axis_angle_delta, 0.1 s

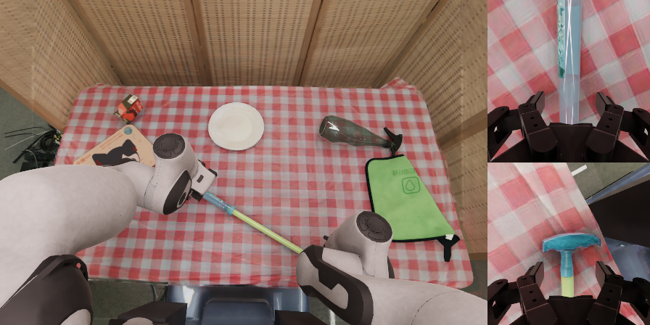R 252 -274 38, -20 3 -98, -87 45 19, 63. L 459 147 33, 0 0 -100, -89 46 0, 64. Camera 227 -25 885, 36 1 -93, 7 -100 1

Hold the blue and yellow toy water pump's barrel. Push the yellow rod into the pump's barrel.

right position: 0.1 -0.2 -0.8; rotation: -0.65 0.10 0.75 0.6; gripper: 6.3
left position: 0.1 -0.1 -0.9; rotation: 0.10 -0.19 0.98 0.8; gripper: 6.4
